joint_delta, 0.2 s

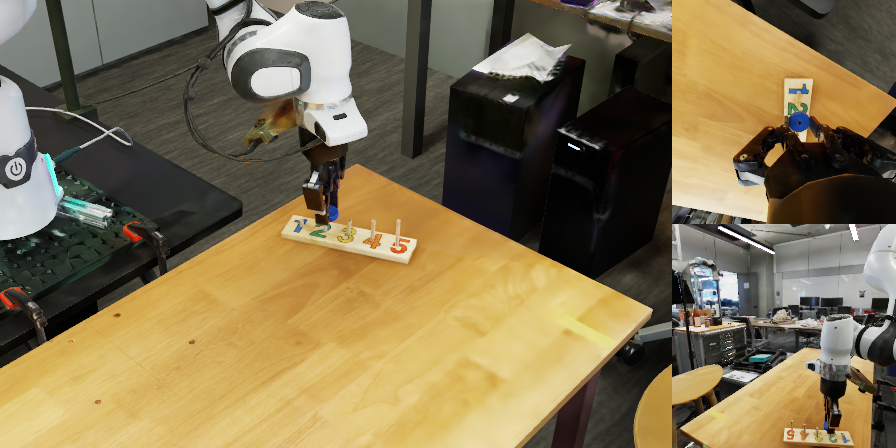R joints 26 22 16 -136 -18 159 32, 356 359 56, 1 2 -100, -44 90 1, 38. Camera 1215 -488 898, -57 58 -58, 71 70 0

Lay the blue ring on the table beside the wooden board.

R438451523476543465416484
